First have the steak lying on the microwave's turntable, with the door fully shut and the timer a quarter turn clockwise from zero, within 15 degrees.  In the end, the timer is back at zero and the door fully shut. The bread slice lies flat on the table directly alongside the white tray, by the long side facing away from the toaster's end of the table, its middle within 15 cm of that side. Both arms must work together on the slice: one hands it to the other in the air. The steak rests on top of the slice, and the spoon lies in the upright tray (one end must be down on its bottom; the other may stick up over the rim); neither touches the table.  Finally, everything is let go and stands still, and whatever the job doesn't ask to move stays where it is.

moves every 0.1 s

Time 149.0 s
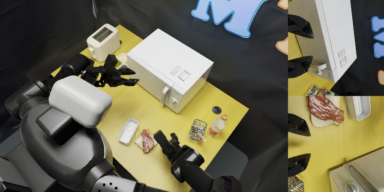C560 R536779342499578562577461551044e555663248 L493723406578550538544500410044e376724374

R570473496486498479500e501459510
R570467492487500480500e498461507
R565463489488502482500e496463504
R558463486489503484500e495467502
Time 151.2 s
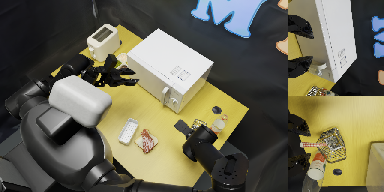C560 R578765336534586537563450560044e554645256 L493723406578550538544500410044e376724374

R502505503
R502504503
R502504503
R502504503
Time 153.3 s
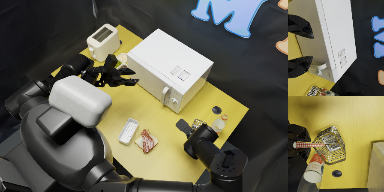C560 R580770338533587537564450559013e555648261 L493723406578550538544500410044e376724374

R501500499500500500487
R501500500500500499487
hold
hold
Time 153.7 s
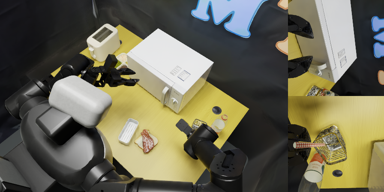C560 R580770338534587537563450559013e555647260 L493723406578550538544500410044e376724374

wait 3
R501487491
R502474482
R506465482
R505463485
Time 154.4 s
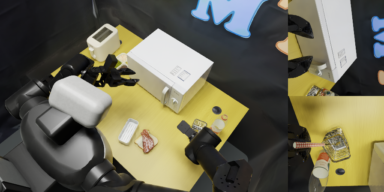C560 R580762332533587536564451559013e554643252 L493723406578550538544500410044e376724374

R504457491
R503452496
R504445501
R504443501e487490469
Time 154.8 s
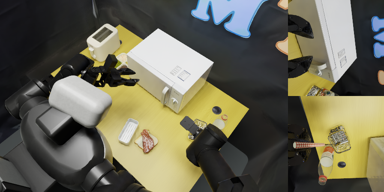C560 R581742329533587536564452560013e549635240 L493723406578550538544500410044e376724374

R504448501e489497471
R502455503
R502474503
R502491502
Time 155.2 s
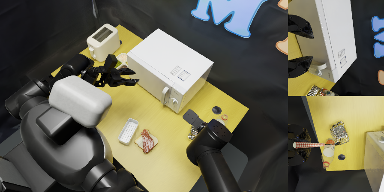C560 R581728329534587537563450559013e546633233 L493723406578550538544500410044e376724374

R500499499
hold
hold
hold
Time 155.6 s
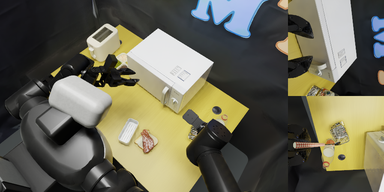C560 R581728329534587537563450559013e546633233 L493723406578550538544500410044e376724374

hold
R497503501500499501490e500501500
R486512504501497504490e502502502
R469524508501495508490e504504506
R452535510501494513490e507507510
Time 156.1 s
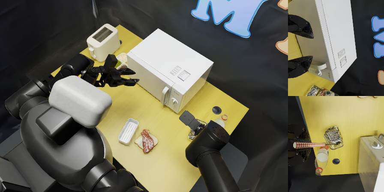C560 R575732331528588539564453561013e546634233 L493723406578550538544500410044e376724374

R434541513502492517490e508509513
R420543512504493520490e509512515
R407542510505494524490e510515517
R399537508505496528490e511519519
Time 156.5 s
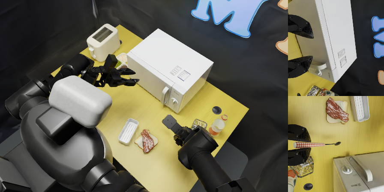C560 R539750338493587548571470564013e550640240 L493723406578550538544500410044e376724374

R395528506505500530490e511523520
R395518505505504532490e510526520
R399508505505509534490e509530519
R410500505503514534490e508534517
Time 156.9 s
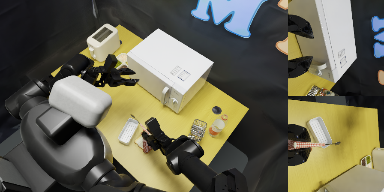C560 R498754343461570559584500555013e554651247 L493723406578550538544500410044e376724374

R423495504500518533490e506536515
R438493505497522532490e503538513
R454497504494525530490e501539510
R468503502491526527490e499540507
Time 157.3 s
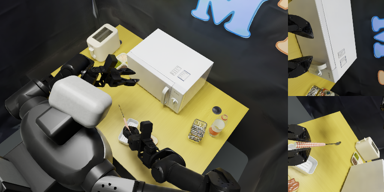C560 R476751347456554572588540523013e555665252 L493723406578550538544500410044e376724374

R478510498488527525490e497539505
R486516493486526522490e495536502
R491522487484524518490e493533500
R494524484484522515490e493530498
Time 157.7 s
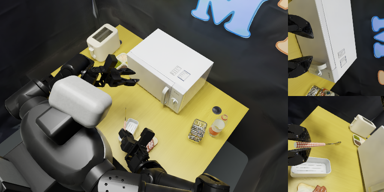C560 R473757345468557576576563485013e554678253 L493723406578550538544500410044e376724374

R494523482485518513490e493526498
R495522482487514510490e493520497
R497516486491511507490e495515498
R497510491494506504490e496510499
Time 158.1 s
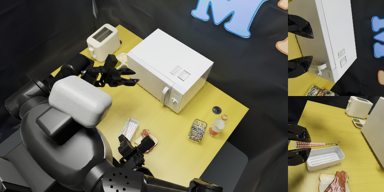C560 R472766338476566571560568457013e551686252 L493723406578550538544500410044e376724374

R497504495497502502490e499504500
hold
hold
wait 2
R499506500
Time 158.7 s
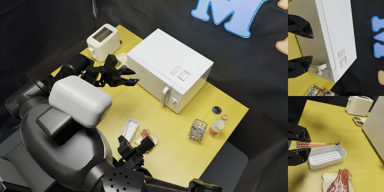C560 R472767338476567570558568455013e551687252 L493723406578550538544500410044e376724374

R499511500
R501514500
R501511500
R501510500
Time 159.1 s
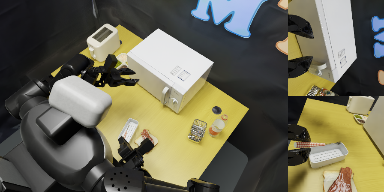C560 R471771337476567570558568455013e550689253 L493723406578550538544500410044e376724374

R501510500
R501510501
R501509501
R501507501
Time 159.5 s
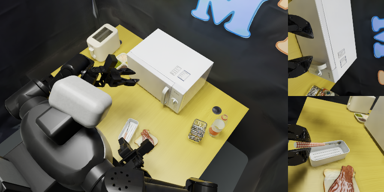C560 R471775337476567570558568455013e550691254 L493723406578550538544500410044e376724374

R501507500
R501506500
R501505500
R501505501
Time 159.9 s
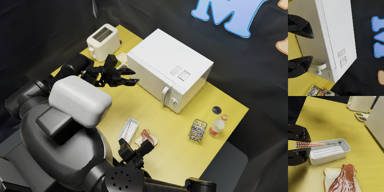C560 R471777337476567570558568455013e549692255 L493723406578550538544500410044e376724374

R501505501
R501505501
R501505501
R501505500
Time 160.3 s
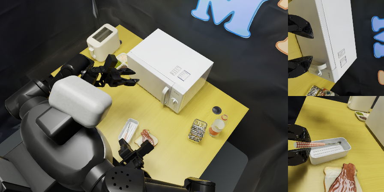C560 R471778337476567570558568455013e549693255 L493723406578550538544500410044e376724374

R501505500
R501505500
R501503501
R501503501
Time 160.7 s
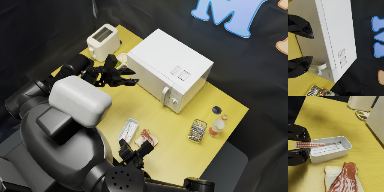C560 R471780337476567570558568455013e549694255 L493723406578550538544500410044e376724374

R501504501
R501505500
R501504500
R501502501
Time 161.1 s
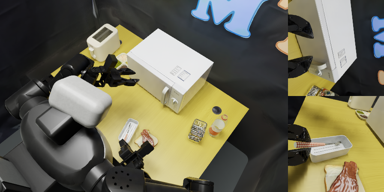C560 R471781337476567570558568455013e548694256 L493723406578550538544500410044e376724374

hold
hold
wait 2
R501500500500500500521
R500500500500500500521
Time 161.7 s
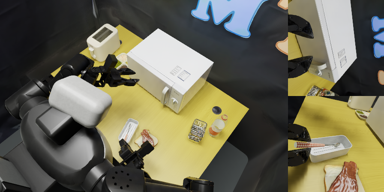C560 R472781338476567570558568455021e548694256 L493723406578550538544500410044e376724374

R501500500500500500518
R501500500500500500507
hold
hold
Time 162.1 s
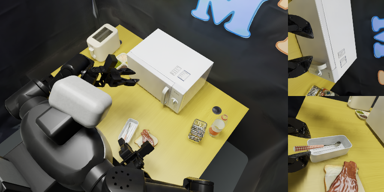C560 R472781338476567570558568455033e548694255 L493723406578550538544500410044e376724374

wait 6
R503490491
R506480483
R505473482
R503470487
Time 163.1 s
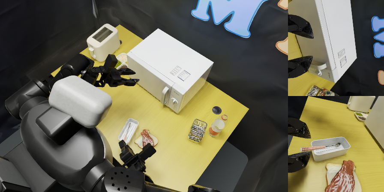C560 R474773332476567570558568455033e550688248 L493723406578550538544500410044e376724374

R502466491
R502464493
R502477497
R501492500
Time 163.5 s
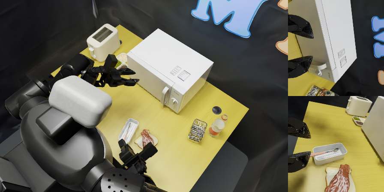C560 R475762330476567570558568455033e551680240 L493723406578550538544500410044e376724374

hold
hold
hold
hold
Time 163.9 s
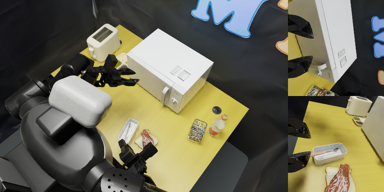C560 R475762330476567570558568455033e551680240 L493723406578550538544500410044e376724374

hold
hold
hold
hold
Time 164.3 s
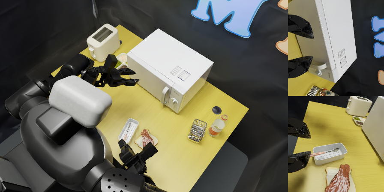C560 R475762330476567570558568455033e551680240 L493723406578550538544500410044e376724374

hold
hold
hold
hold
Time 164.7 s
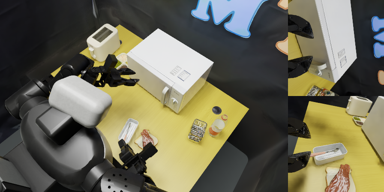C560 R475762330476567570558568455033e551680240 L493723406578550538544500410044e376724374

done
